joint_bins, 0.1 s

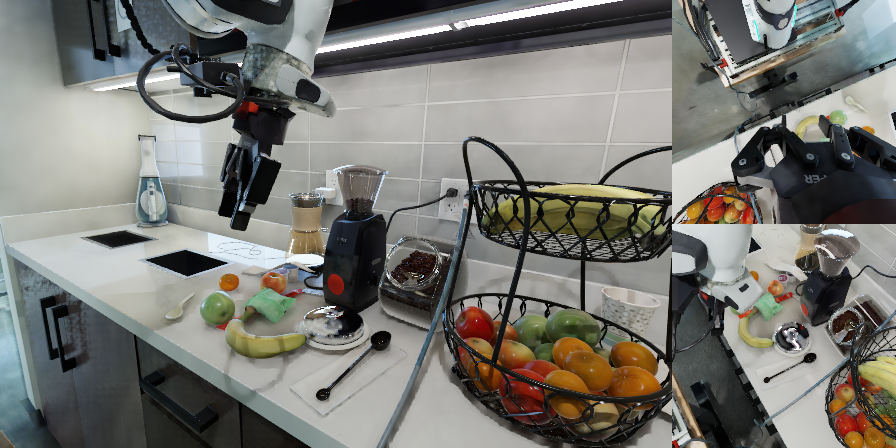R joints -9 -25 -14 -141 2 101 2, 315 -111 288, -21 23 -95, 44 89 12, 58. Camera 2 -464 381, 84 50 -22, 51 -86 3

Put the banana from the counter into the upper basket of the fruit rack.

128 132 129 127 131 133 134 169
